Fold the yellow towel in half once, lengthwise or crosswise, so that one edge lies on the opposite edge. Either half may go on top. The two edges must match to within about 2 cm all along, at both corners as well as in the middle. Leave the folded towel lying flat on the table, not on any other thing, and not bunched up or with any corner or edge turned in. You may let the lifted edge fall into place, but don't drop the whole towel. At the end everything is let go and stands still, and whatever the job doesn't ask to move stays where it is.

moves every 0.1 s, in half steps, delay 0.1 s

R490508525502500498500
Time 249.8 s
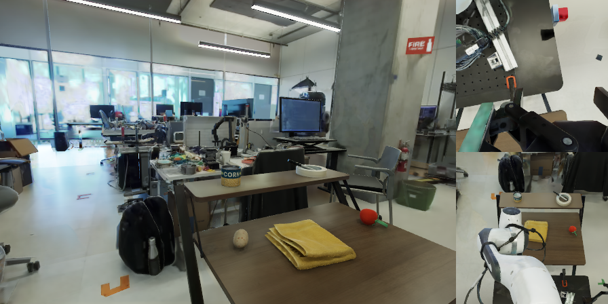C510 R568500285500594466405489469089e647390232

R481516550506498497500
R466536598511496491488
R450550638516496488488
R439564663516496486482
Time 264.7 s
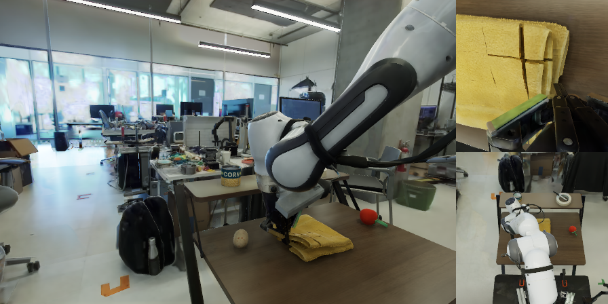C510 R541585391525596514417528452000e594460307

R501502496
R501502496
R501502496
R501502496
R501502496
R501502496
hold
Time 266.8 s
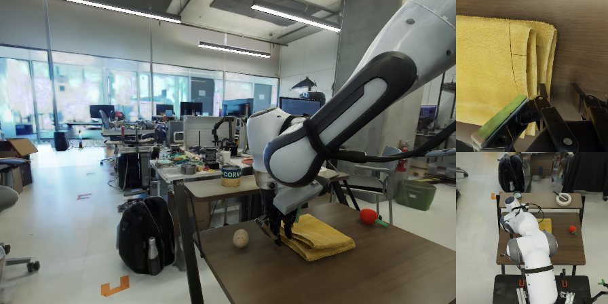C510 R539582390524596513416527452035e594458307

R510448497505500493500
R512454498505500493500
R512458500505500493500
R512456502505500493500
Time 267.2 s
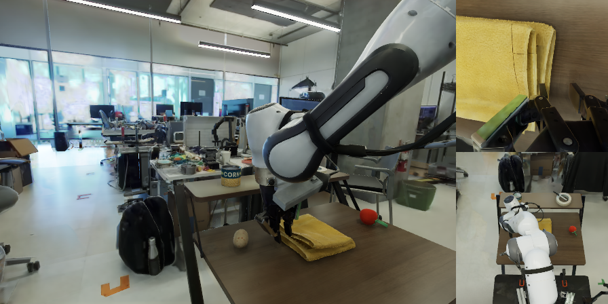C510 R539581390524596513417527452035e594456306

R510458503505500493500
R509466505505502495500
R507480505505502497500
R505494505
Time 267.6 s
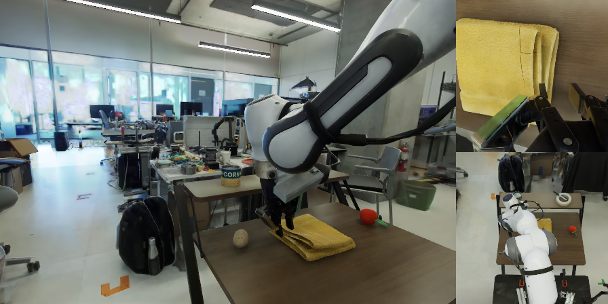C510 R540575389526596514417530452035e594453305

R504504503
R500508502
R497508504
R493504505
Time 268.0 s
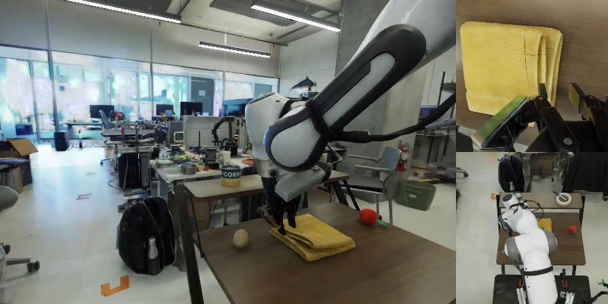C510 R541575389527595515417531453035e594452305

R493504505
R493504505
R493504505
R493504505
R493504505
R506520515
R519534523500498500500
R521546525
R517552523
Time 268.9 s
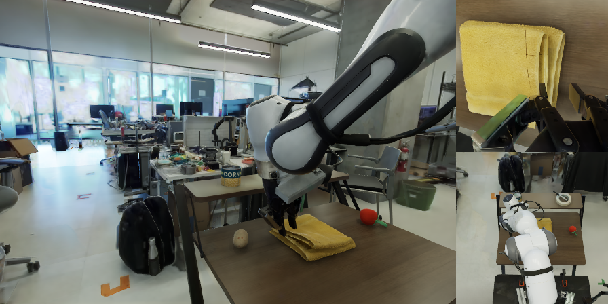C510 R542576390528595515417531453035e594453305

R510546518
R506538517
R502530514
R500524514
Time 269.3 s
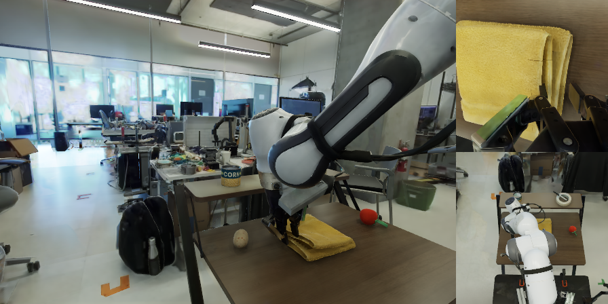C510 R544583391528595515417532454035e594457306

R500520512
R500518512
R501516510500496502464
R501514508498496502464
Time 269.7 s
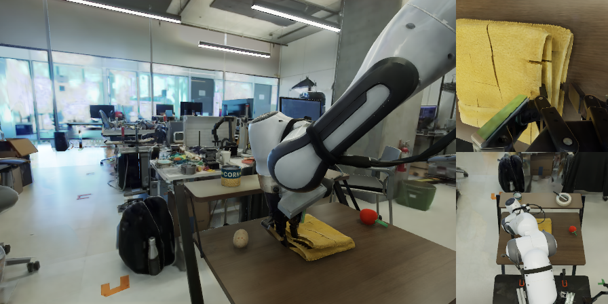C510 R544584392528595516417532454032e594459306

R501512506498496502467
R501514504498498502477
R504518501496498501486
R502514502498498502491
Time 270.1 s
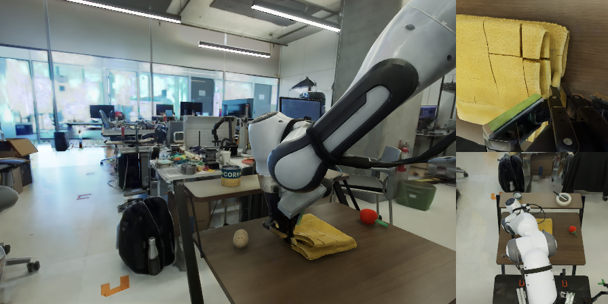C510 R544585393528595516418532453009e594459306

R502510502498498502491
R502510500498498502491
R502510500
R500510498
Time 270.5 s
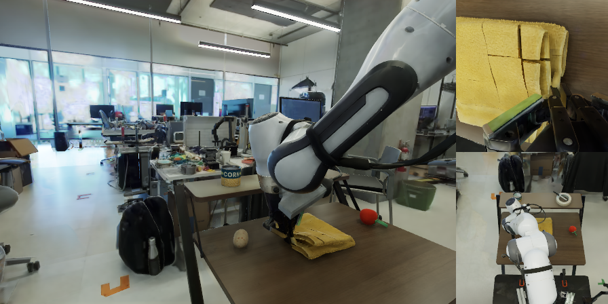C510 R544585393528595516418532452009e594460307

R500510498
R501510496
R501510496
R501510496
R501510496
R501510496
R501510496
R501510496
R501510496
R501510496
R501510496
R501510496
R501510496
R501510494
R501510494
R504480501
R507452505500502498491
R519418511501502494491
